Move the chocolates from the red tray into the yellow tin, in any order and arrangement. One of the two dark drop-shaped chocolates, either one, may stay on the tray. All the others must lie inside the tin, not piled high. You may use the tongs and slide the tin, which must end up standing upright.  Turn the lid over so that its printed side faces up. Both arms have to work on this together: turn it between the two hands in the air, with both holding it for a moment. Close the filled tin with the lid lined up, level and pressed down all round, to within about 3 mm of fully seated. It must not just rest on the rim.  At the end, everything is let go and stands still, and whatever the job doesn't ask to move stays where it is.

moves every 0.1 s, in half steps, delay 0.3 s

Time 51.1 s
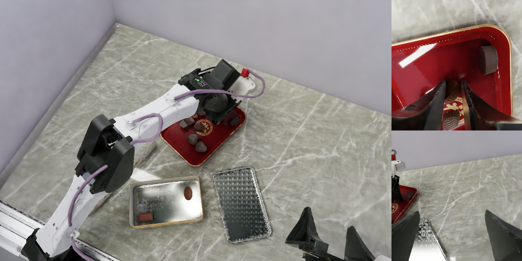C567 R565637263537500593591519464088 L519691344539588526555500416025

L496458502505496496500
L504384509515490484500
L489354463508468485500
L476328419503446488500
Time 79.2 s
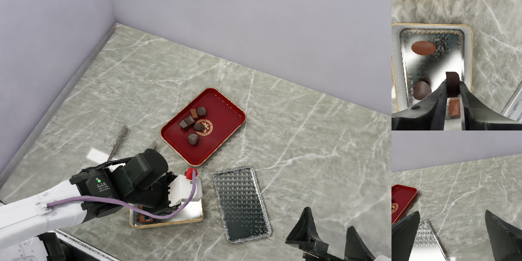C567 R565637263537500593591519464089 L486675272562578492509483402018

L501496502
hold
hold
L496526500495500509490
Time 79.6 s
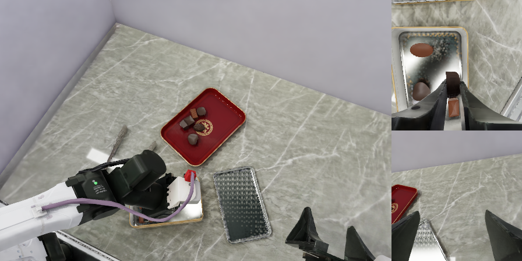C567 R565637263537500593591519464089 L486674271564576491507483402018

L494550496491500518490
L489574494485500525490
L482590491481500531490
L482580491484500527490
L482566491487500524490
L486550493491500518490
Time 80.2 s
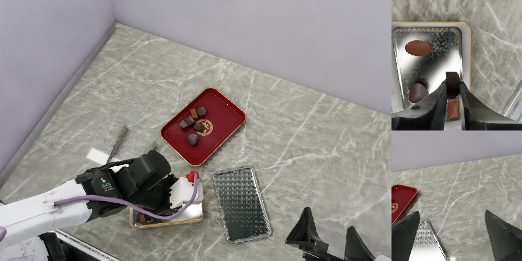C567 R565637263537500593591519464089 L485679270559580488508480402018

L487540495492498515490
L491526495494498511514
L492518497497498508507
L504464505508500490506
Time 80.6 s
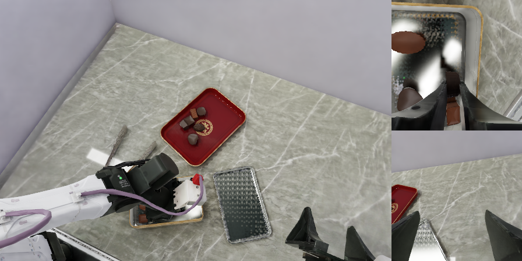C567 R565637263537500593591519464089 L483688269551584483510475404018

L517414512520500471500
L526368552533498471500
L535344590542496476500
L550394636535494504500
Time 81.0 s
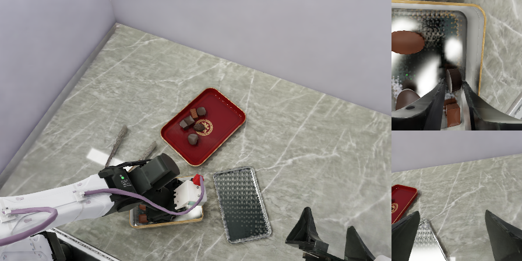C567 R565637263537500593591519464089 L484687269552584484510475404025

L550454669526490528500
L542514686516488543509
L528548688513488551509
L512554686511490548510
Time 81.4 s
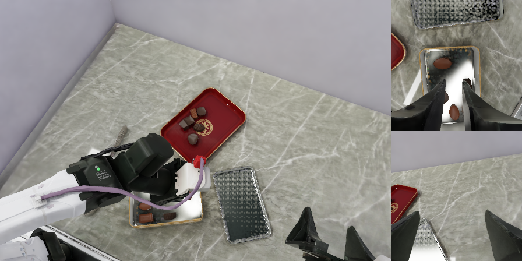C567 R565637263537500593591519464089 L494663282567575499506493400025

L506550689514492544500
L493566671510492540500
L481584650507492539500
L479594587497494532500
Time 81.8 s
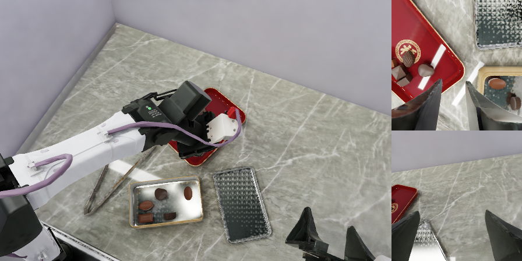C567 R565637263537500593591519464089 L505666312554584507511502401036

L487592543491496524500
L485564509491498518500
L486534504494498511500
L488514503497498508500
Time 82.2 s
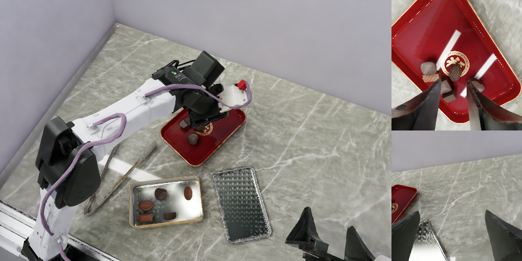C567 R565637263537500593591519464089 L508677334544589512513507401037

L489508505499496507500
L489508505499496507500
L489508505499496507500
L489510505499496507500
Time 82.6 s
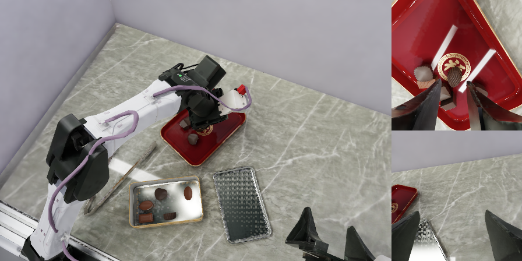C567 R565637263537500593591519464089 L508682334541591510512505401037

L488512503497496508500
L487514501496498506500
L491510500
L494504501
L497500503
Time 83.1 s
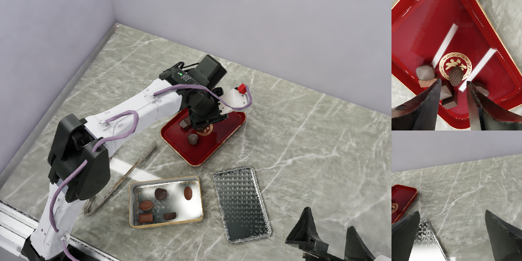C567 R565637263537500593591519464089 L507682335540591510513505401037

L497498503
hold
hold
hold
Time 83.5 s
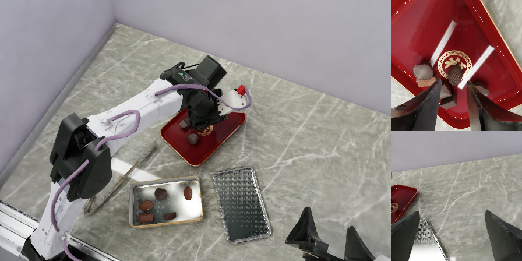C567 R565637263537500593591519464089 L506683335538592509513504401037

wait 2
L500520496497500503494
L497542495494500507494
L497554493493500508495
L494562492491500509500
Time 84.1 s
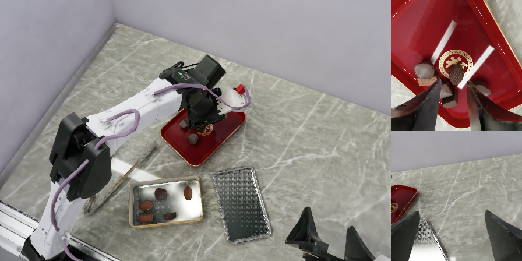C567 R565637263537500593591519464089 L506683335538592509513504401036

L496554491493500508500
L497546493493500508500
L497542493494500507500
L497544493494500507500
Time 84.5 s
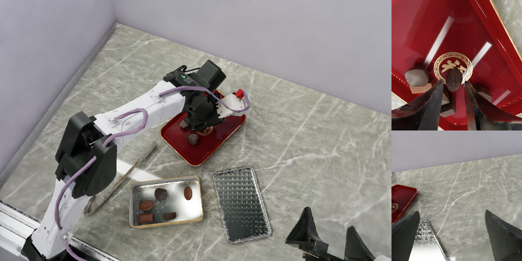C567 R565637263537500593591519464089 L505690334535594506513501401031

L497534493495500504482
L497534493495500504482
L497534493495500504487
L497534493495500504489
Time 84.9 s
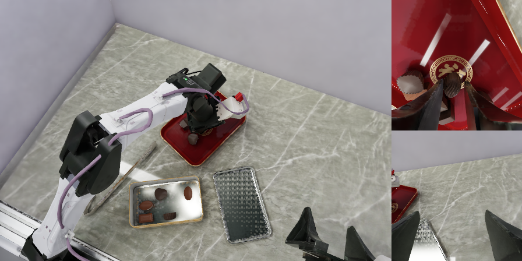C567 R565637263537500593591519464089 L505692334533594504513499401029

L497534493496500506489
L497534493495500504489
L503462503506494495490
L512392512517486483490
L520362477514458478490
L529332438512430473490
L532334403506410471490
L542354381501404469490
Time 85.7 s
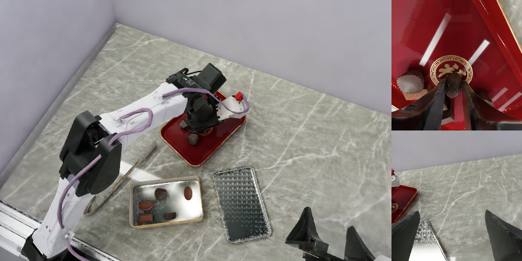C567 R565637263537500593591519464089 L505692334533594505516499401025

L535396376494400468490
L518434382488396470490
L503448393488394468490
L500444401490394465490
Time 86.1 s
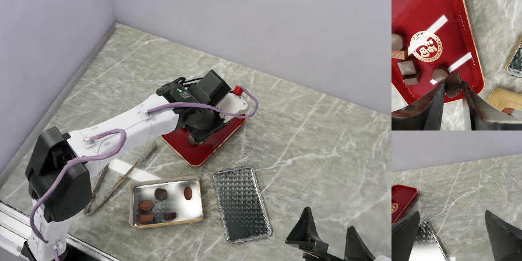C567 R565637263537500593591519464089 L507675319535592518549498413025

L500438410494394459490
L501434416496396453490
L497444418497400451490
L491454425497402451490
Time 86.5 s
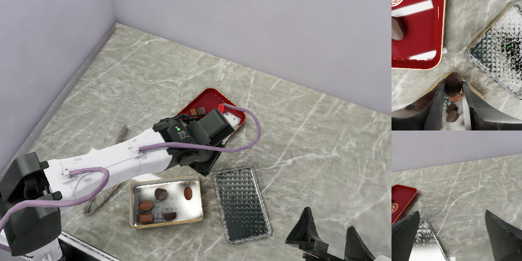C567 R565637263537500593591519464089 L505675297528593525585488449025

L485468439499412454490
L483476448501422460490
L483496468500446476490
L485514483500466491490
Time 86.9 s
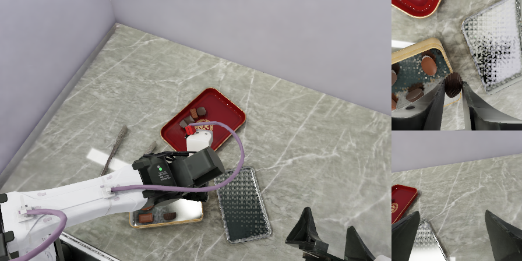C567 R565637263537500593591519464089 L501674281528590533596475488025

L496506500502480495490
L500496504505486496490
L503492507506490495490
L503490505507494497490
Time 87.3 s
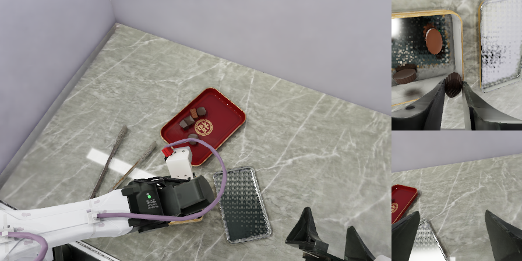C567 R565637263537500593591519464089 L498677275525590535596471506025

L502490508507494497490
L502490508507496497490
L501490506507496497490
L502490504505498496490
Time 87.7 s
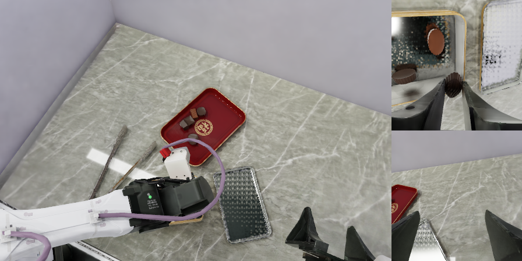C567 R565637263537500593591519464089 L498678276524590536595471509025

L500492500
L500492500
L502490499
L502488499
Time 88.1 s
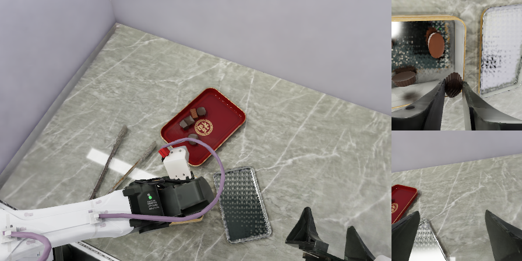C567 R565637263537500593591519464089 L498678277524589539595470510025

L502488499
L502492499
hold
hold
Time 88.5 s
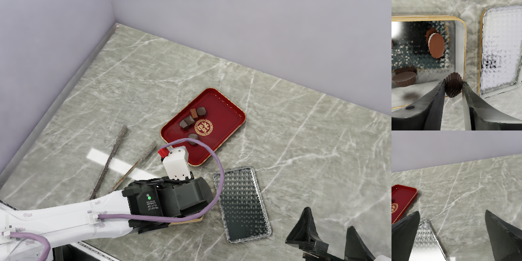C567 R565637263537500593591519464089 L498678277524589539595470510025

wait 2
L497524497497500508490
L494546496496500515490
L489570494493500523490
L482590495491500528490
L480586496491500528490
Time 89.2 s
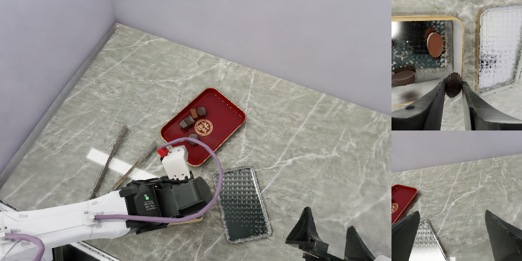C567 R565637263537500593591519464089 L498677277525588539594469510025

L481572498493500523490
L483556497495500518490
L486548498494500516490
L488536499497500512514
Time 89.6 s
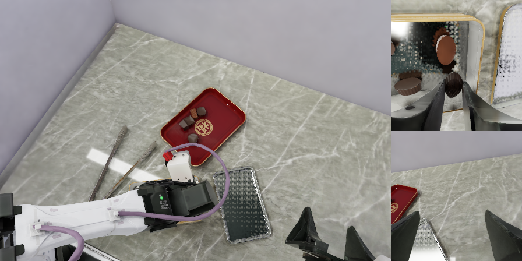C567 R565637263537500593591519464089 L496687276515592536597480511025

L488526499496500511507
L503466503503500492505
L517412508508500474500
L527366525513524470500
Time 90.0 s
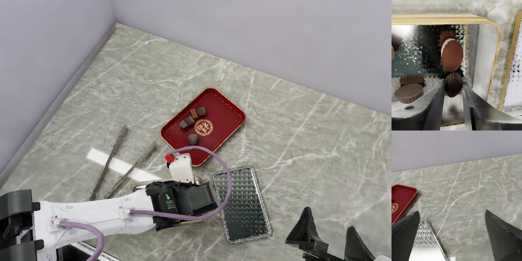C567 R565637263537500593591519464089 L495691276511593535598484511030

L533336542514550474500
L533392575513572500500
L532454607511582524500
L518510624511588539500
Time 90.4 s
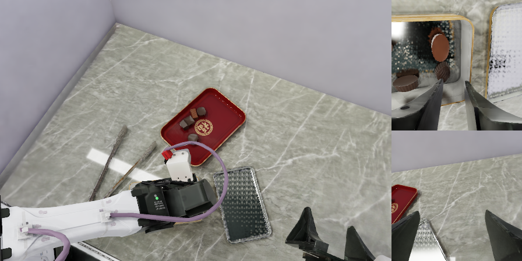C567 R565637263537500593591519464089 L498679277524589538596472506032

L509540628508590547500
L497540636510592541500
L493524647512592532500
L484524655514590526504
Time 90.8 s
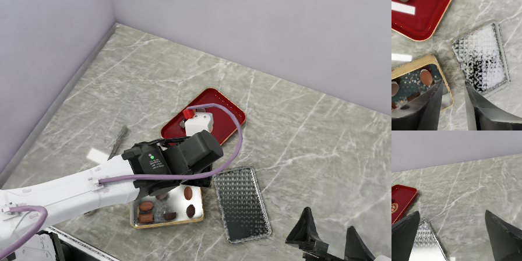C567 R565637263537500593591519464089 L505666295533586538594475475032

L477532659514588525500
L469548647510576522500
L466560631507566519500
L472576583499544516500
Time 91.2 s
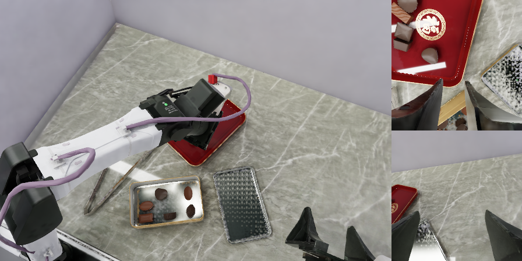C567 R565637263537500593591519464089 L504669321533588534581492442034

L483584545493526514500
L496566511491516509500
L505540502491510504500
L507518501495508498500
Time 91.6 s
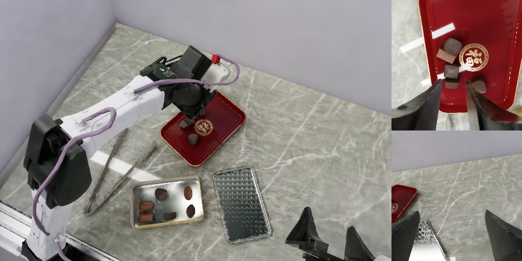C567 R565637263537500593591519464089 L498676342532589532566503425035

L509510500495508498500
L508512498495508498500
L508512498495508498500
L508514498495506498500
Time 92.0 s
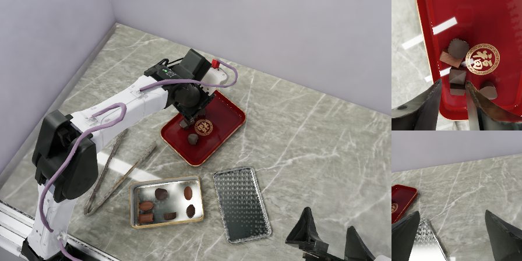C567 R565637263537500593591519464089 L497681343529591529564504424035

L505514496495504498500
L502510495
L500504496
hold
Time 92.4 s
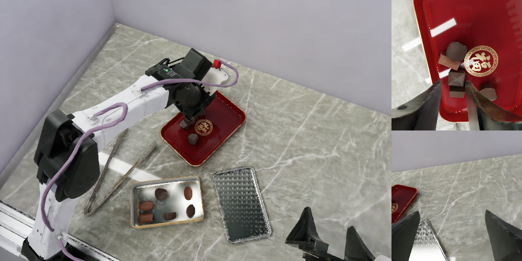C567 R565637263537500593591519464089 L498682343531591528562503422035

hold
hold
hold
L497520497495500504505
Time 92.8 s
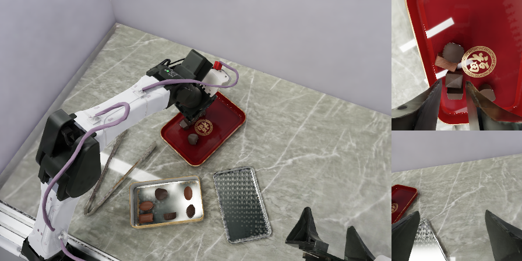C567 R565637263537500593591519464089 L499683342532591526562501421035

L496538495493500508505
L493550494491500509500
L493554494491500509500
L493544494493500508500
L496534495494500505500
L496532495495500504500
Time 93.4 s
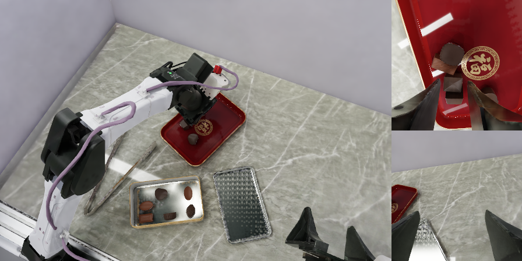C567 R565637263537500593591519464089 L498688341529593523561500421040

L494534496494500505500
L496530495495500504476
L496530495495500504476
L503462505508500494483
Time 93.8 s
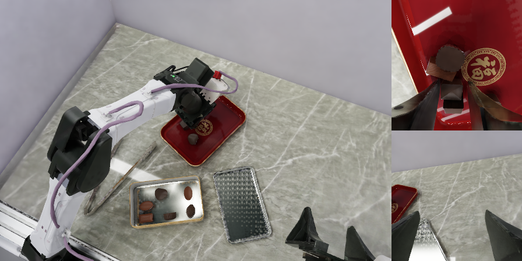C567 R565637263537500593591519464089 L498693341527594520561500421040

L512392516521500484490
L530356479526512475490
L547320441531526466490
L550332384527538463490
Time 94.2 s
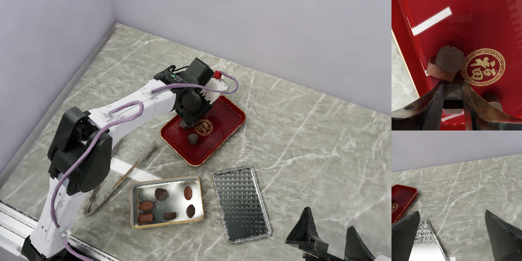C567 R565637263537500593591519464089 L498692341527594520561499421026

L557364348522548466490
L539416323513552472490
L518452320507552477490
L492476325506548480490
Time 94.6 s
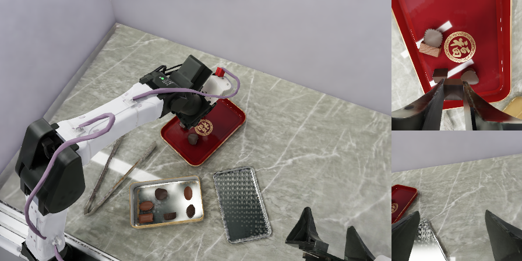C567 R565637263537500593591519464089 L501674330539589524553500415026

L481478330505548478490
L474488353505542478490
L472498374504538480490
L477522418499524494490
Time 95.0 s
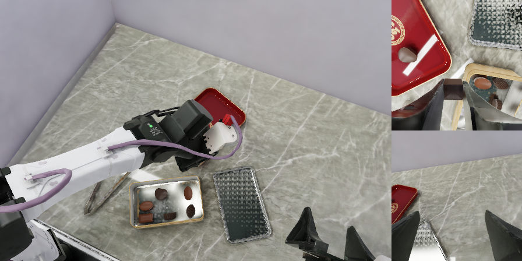C567 R565637263537500593591519464089 L500671298549587511528497404026

L483544453494512505490
L496532486495502504490
L499522498
L502512499
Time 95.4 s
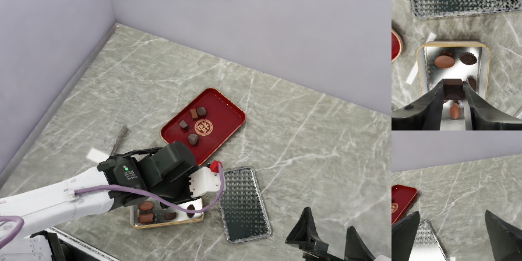C567 R565637263537500593591519464089 L493673278552586500510494401026

L503506501
L504504500
L504504500
L503504501
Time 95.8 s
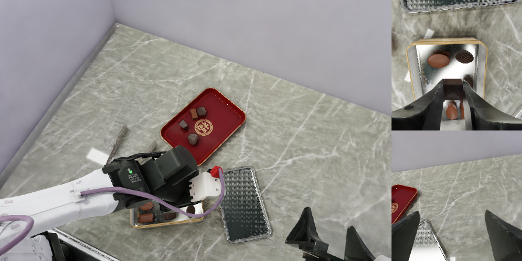C567 R565637263537500593591519464089 L493676277550587499509493401026

hold
hold
hold
hold
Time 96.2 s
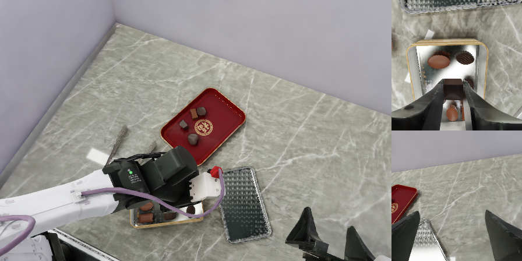C567 R565637263537500593591519464089 L493676277550586499509493401026

hold
hold
L497524497496500506490
L492548497492500515490
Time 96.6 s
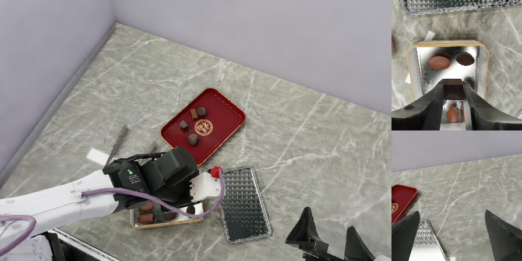C567 R565637263537500593591519464089 L493676277551586499509493401026

L486570493488500521490
L482582491486500526490
L482568491489500523490
L483554492491500518490
L489536494494500511490
L489528496496500511490
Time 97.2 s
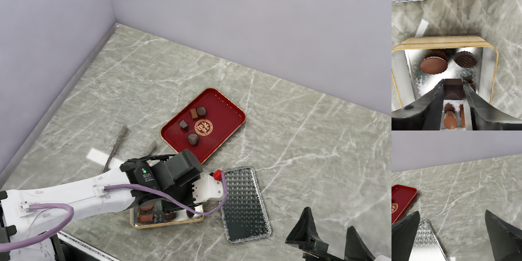C567 R565637263537500593591519464089 L491687276541591494510488401026

L492516497496500506514
L495512498498500505507
L505458506508500490505
L516408521521498475500
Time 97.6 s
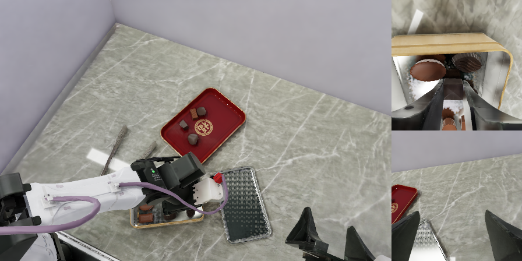C567 R565637263537500593591519464089 L490692275537593491511486402027

L514364544519462474500
L511330567515426475500
L504374589498396496500
L497432598484380514500
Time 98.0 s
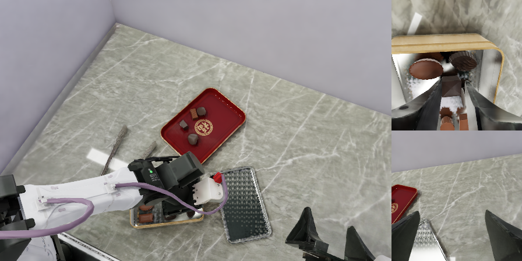C567 R565637263537500593591519464089 L491687275541591492511486402033

L488482598473374523500
L481512593469374528500
L478512596472372526500
L481500601481372520500
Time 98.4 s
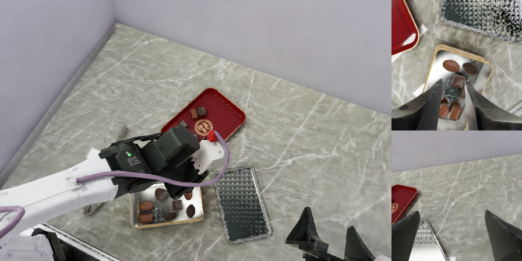C567 R565637263537500593591519464089 L497668288549586512549484414033

L480496609488372517500
L472500610491372518500
L464506612494370516500
L456510613499370516500
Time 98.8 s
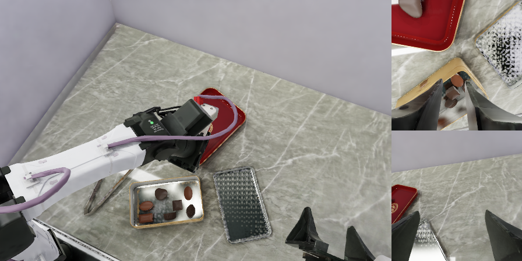C567 R565637263537500593591519464089 L498670304528593523592481465033

L447514613503374516500
L441516615508376516500
L438522608510388517500
L436528600511400519500
